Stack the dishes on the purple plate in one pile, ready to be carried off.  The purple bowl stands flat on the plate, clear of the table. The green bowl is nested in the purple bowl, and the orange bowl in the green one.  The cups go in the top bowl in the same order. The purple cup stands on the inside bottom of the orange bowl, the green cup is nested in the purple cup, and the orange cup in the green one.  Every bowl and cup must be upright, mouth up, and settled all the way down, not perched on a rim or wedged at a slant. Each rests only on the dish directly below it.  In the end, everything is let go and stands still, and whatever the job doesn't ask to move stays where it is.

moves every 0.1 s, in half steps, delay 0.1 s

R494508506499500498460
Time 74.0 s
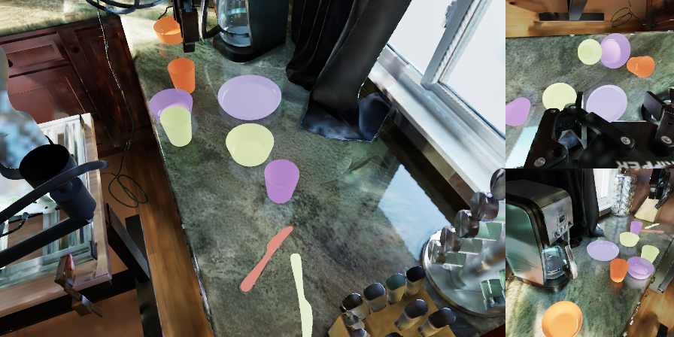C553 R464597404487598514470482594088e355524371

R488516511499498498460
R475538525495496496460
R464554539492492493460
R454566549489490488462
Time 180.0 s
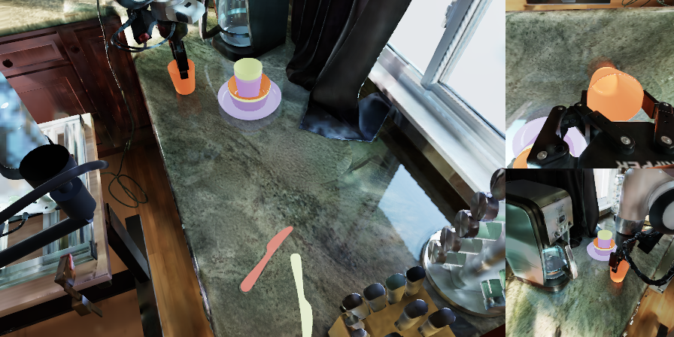C553 R446654453499600500466500594076e373524385

R499500498500500500460
R499500498500500500460
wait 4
R499488498
R499476498
R503448498
R505420497
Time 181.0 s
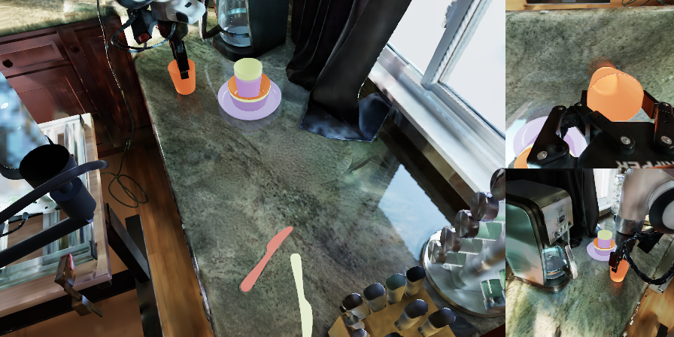C553 R447654453500600500466500594076e372524385

R521388493
R534364487
R559362478
R578370472
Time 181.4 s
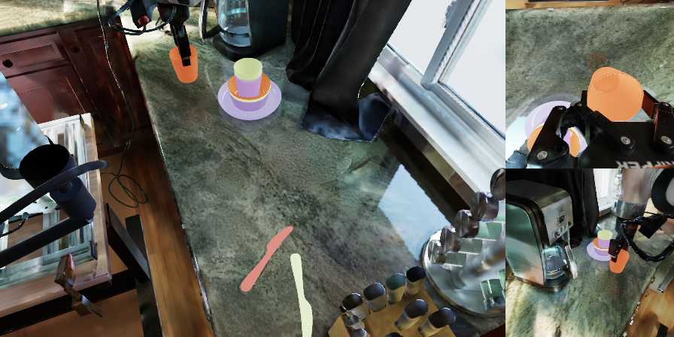C553 R451640453501600501467499594076e369523381

R560412475
R533450486496496505490
R510480497496496505490
R497492502496496505490
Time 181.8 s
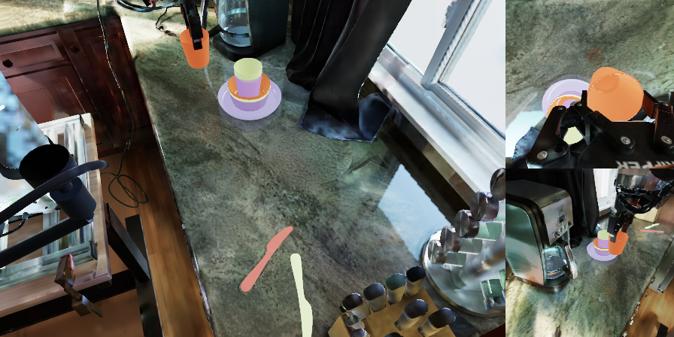C553 R460627449502600502468499595076e367523379

R495494503496496505490
R495494503496496505490
R496494505496496505490
R498494505
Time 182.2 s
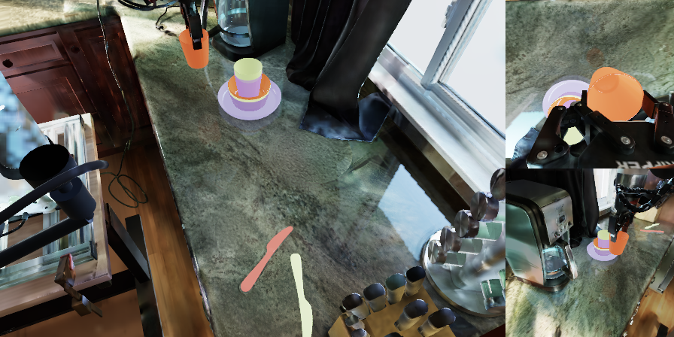C553 R460627448500600501466499594076e368523379

R499496507
R500498504
hold
hold
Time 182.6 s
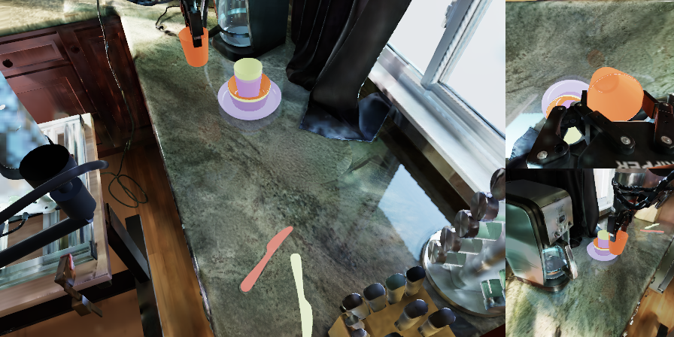C553 R460626450499600500465500594076e369523380

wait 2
R507490496
R512480493
R537470488
R559462483
R577462477
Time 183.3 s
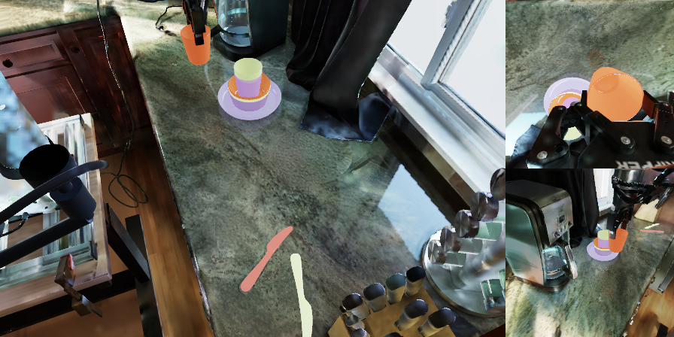C553 R462624449499600500466500594076e369524380

R589468475
R596474475
R599480476
R573488486
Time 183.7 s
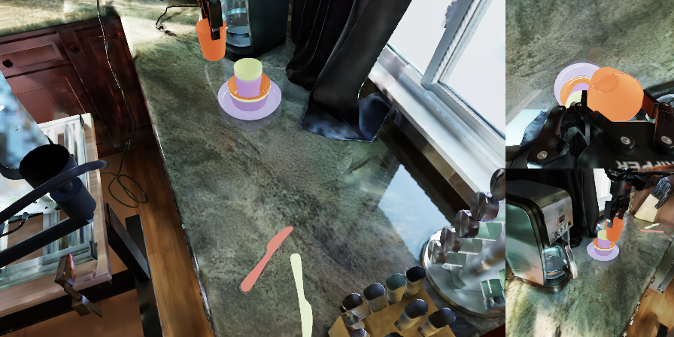C553 R476618444500600500466500594076e375524383

R567492488
R560494492
R559492490
R544494493
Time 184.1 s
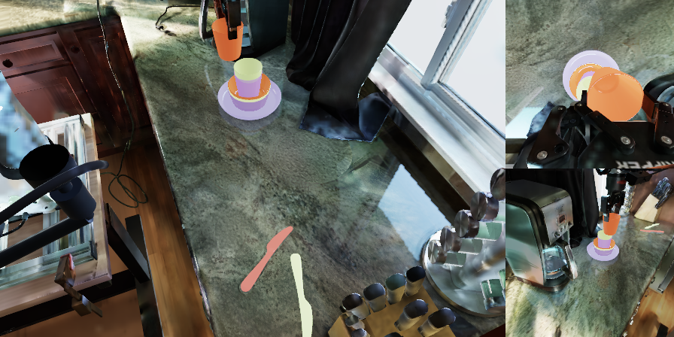C553 R484616442500600499465501594076e380525386

R539502496
R531506498
R530510499
R527510499
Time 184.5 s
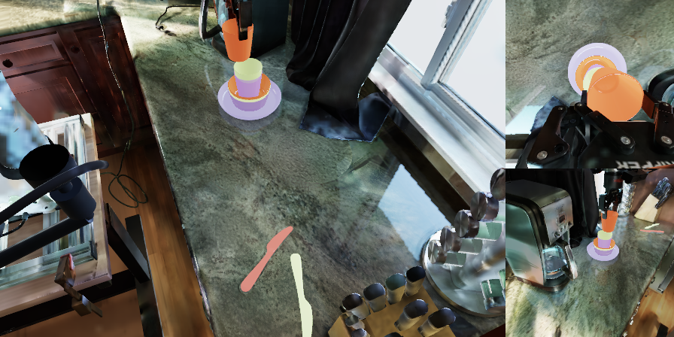C553 R489616440501600498465502594076e383526388

R523510501
R522508502
R522508502505502502490
R522508502507502501490
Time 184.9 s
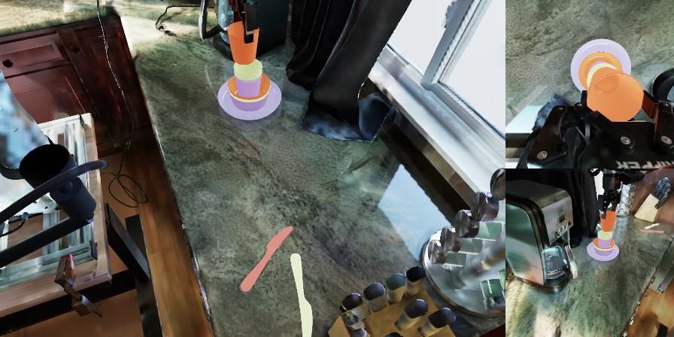C553 R492617439500600497465503594076e386527389

R515506503507502501490
R512504505507500501490
R509502508507500501490
R508502509507500501490
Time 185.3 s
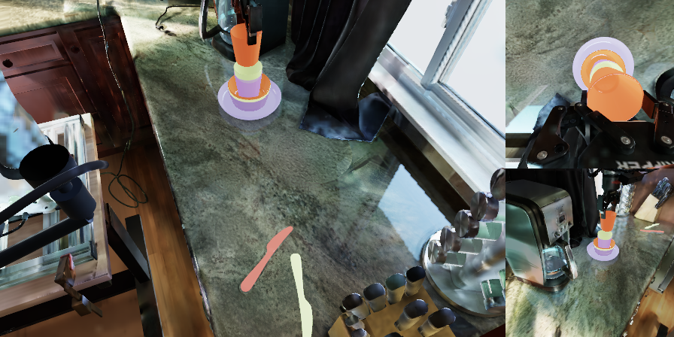C553 R494618438500600497465503594076e387527390

R505502509507502501490
R505504509507502501490
R506502506505502502490
R506502506
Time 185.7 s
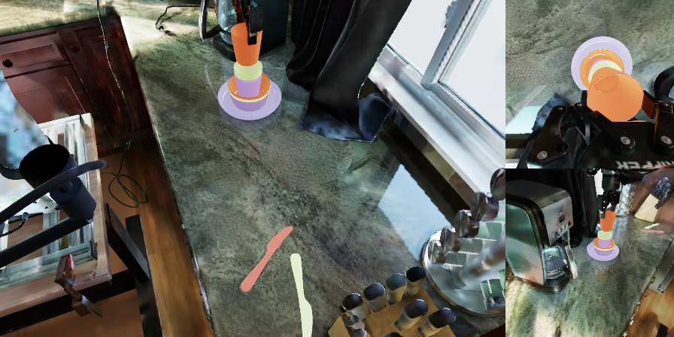C553 R494618439499600499466501594076e387528390

R506502506
R503502505
R500500504
hold
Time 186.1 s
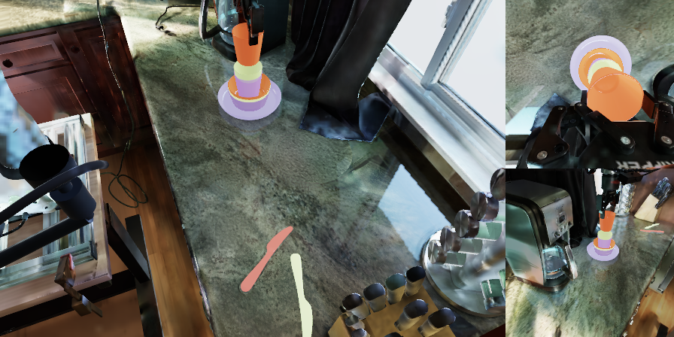C553 R495618439499600500466500594076e388528390

hold
hold
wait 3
R497524499
R496548500
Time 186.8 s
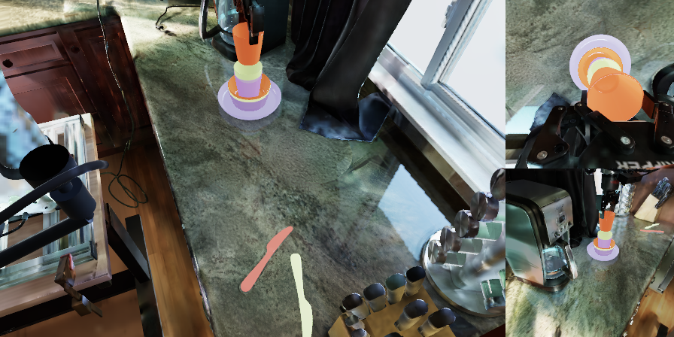C553 R495618439500600500466500594076e388528390

R496572500
R493582499
R492566498
R492554498
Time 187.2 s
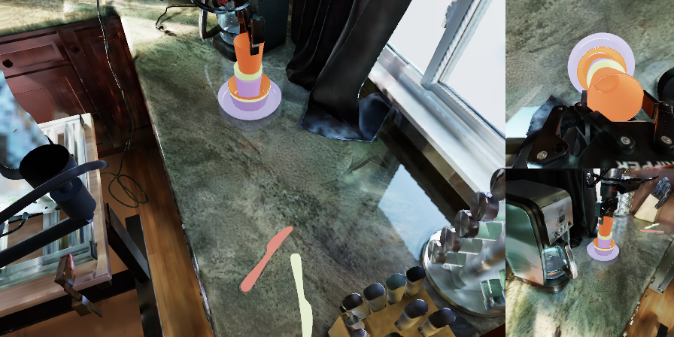C553 R495628440500600499466500594076e390529391

R492542498
R492536498
R492532498
R493530499
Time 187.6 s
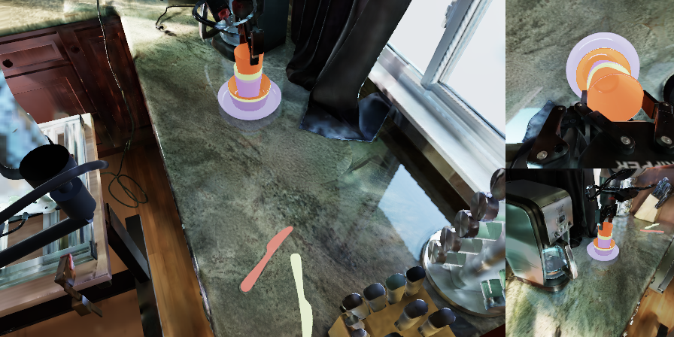C553 R495634439500600499466500594076e391529393

R493526499
R495526498
R495524498
R495524498
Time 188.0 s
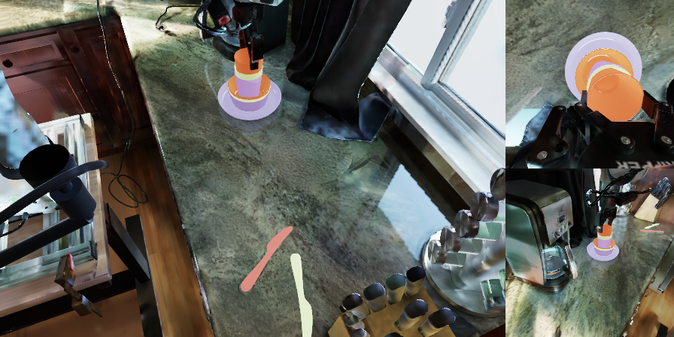C553 R495637440500600499466500594076e392530393

R494520497
R492514498
R493508499
R493504499
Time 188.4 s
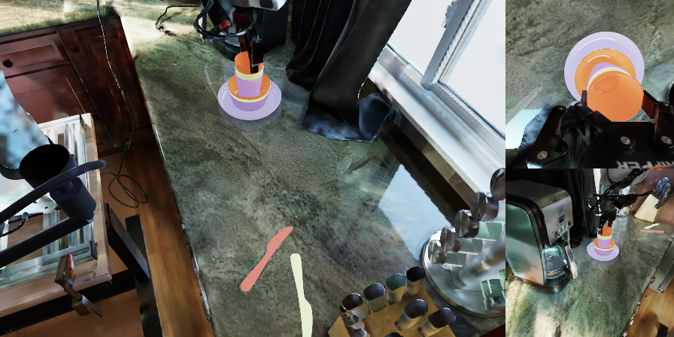C553 R495639439500600499466500594076e393530393

R493504499
R495504498
R495504498
R495502498
R495500498
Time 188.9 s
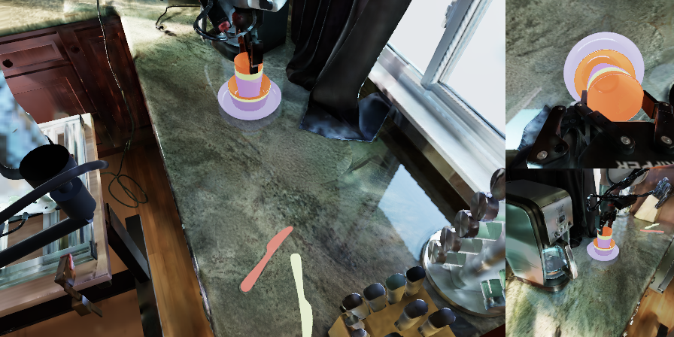C553 R495639440500600500466500594076e393530393

R496498498
R496498498
R496498498
R496498498
R496498498
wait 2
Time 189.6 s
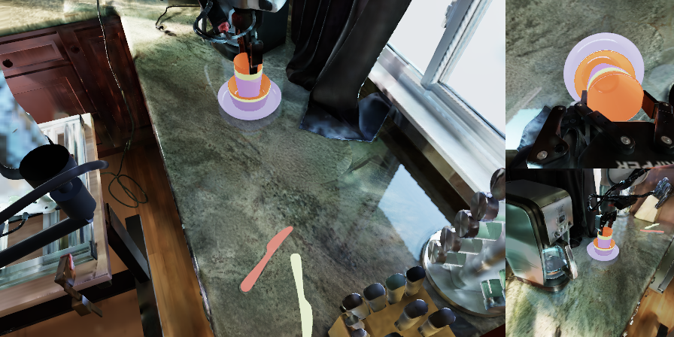C553 R495639439500600500466500594076e393530393

hold
hold
hold
R501498502500500500514
R501498502500500500512
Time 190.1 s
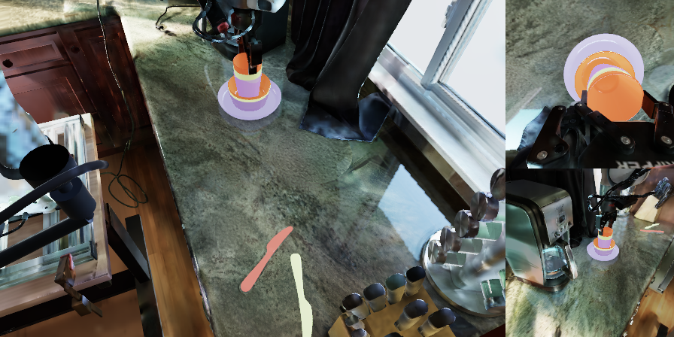C553 R494639439500600500466500594076e392530393

R501498502500500500512
R501498502500500500505
R500488500
R500478500
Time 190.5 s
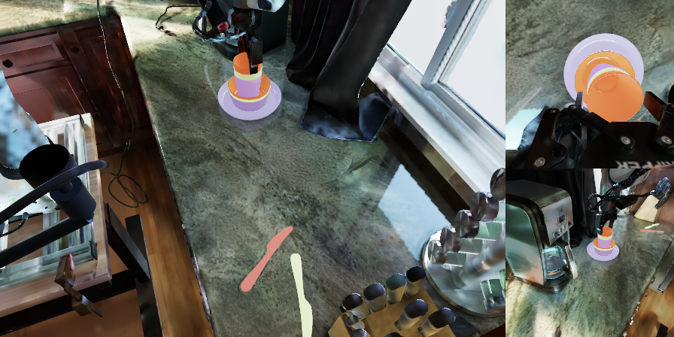C553 R494639439500600500466500594088e392530393

R500450500
R500426500
R477398488
R458380478
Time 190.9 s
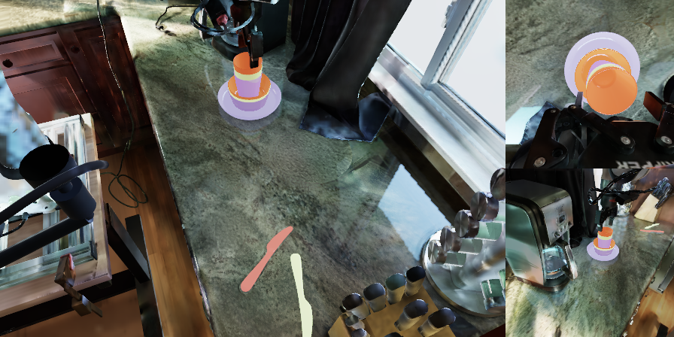C553 R495633440501600501466499594088e390529391

R453402474
R456430475
R470468480494500501500
R479494484492500502500
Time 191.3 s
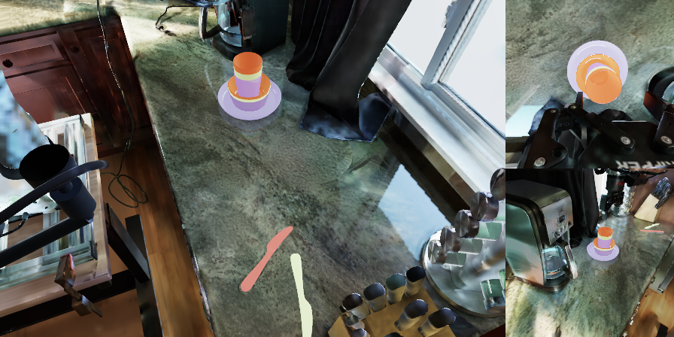C553 R489617438501600504466497594088e382526386

R488508486492500502500
R493508488492500502500
R496506489491500500500
R497502490491500500500
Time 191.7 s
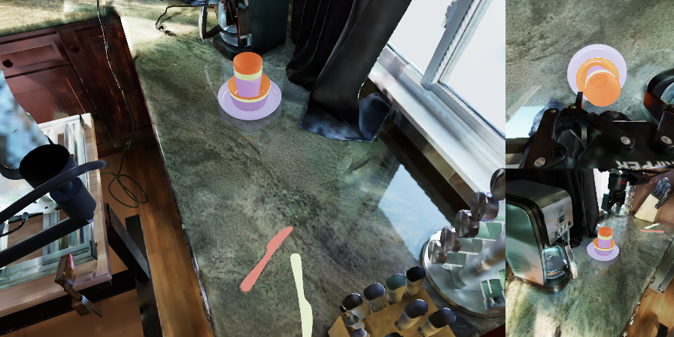C553 R488618437500600503465497594088e381525385

R496502493494502501500
R496500498
hold
hold
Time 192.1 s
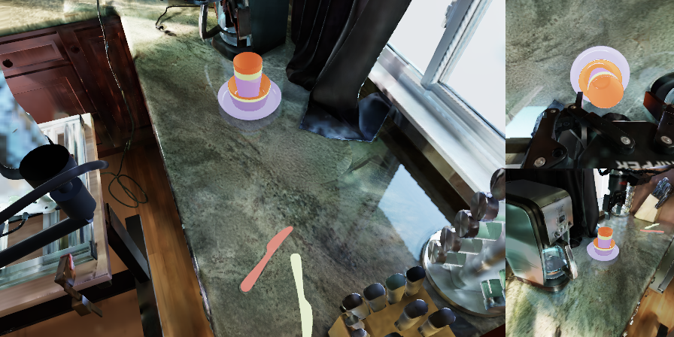C553 R488618436500600501465499594088e381525385

hold
hold
hold
hold
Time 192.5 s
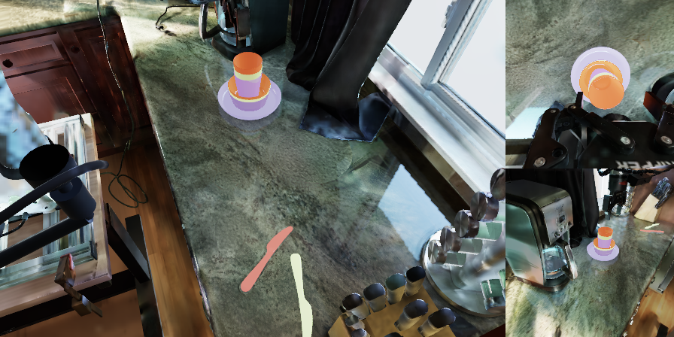C553 R487618436500600500466500594088e381525385

hold
hold
hold
hold
hold
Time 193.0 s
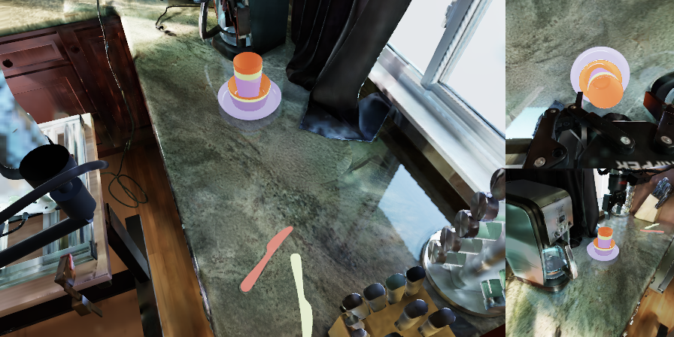C553 R487618436500600500466500594088e381525385

hold
hold
hold
hold
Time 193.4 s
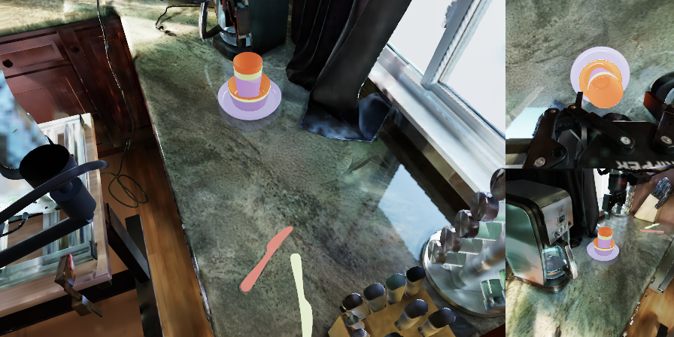C553 R487618436500600500466500594088e381525385

hold
hold
hold
hold
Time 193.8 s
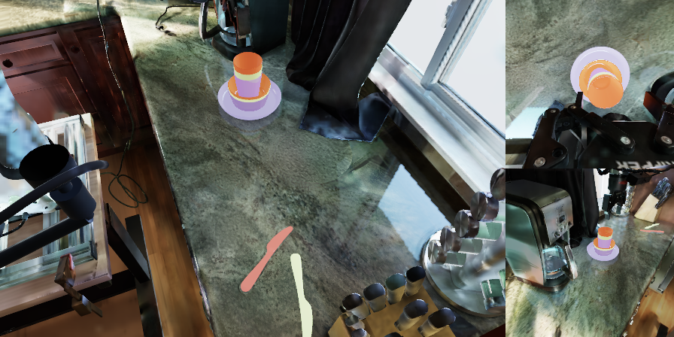C553 R487618436500600500466500594088e381525385

hold
hold
hold
hold
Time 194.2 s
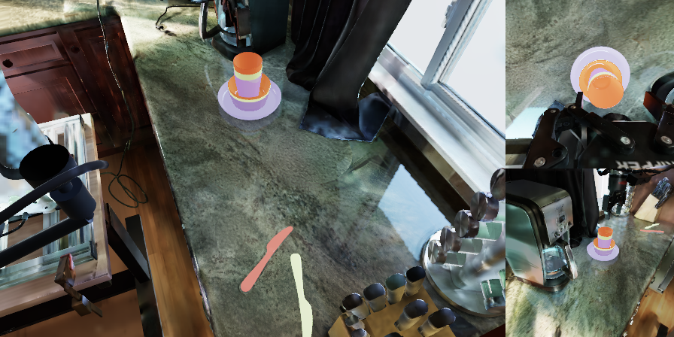C553 R488618436500600500466500594088e381526386

done
